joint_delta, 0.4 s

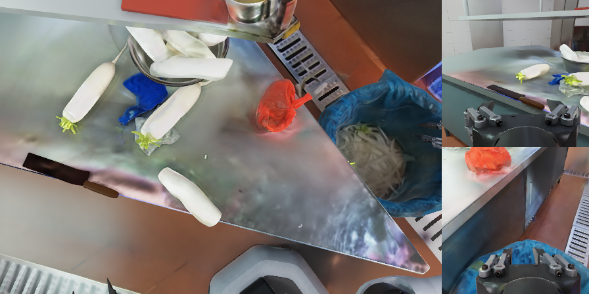R joints -142 26 90 58 58 12 -77, 214 -707 50, 68 35 -64, 45 -89 -1, 36. L joints 100 -63 -73 -136 -41 34 22, 412 321 187, 92 -27 -27, -28 -96 1, 90. Camera 323 -23 1260, 17 -12 -98, -59 -81 0

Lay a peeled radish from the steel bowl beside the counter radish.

R491505519522493491509501
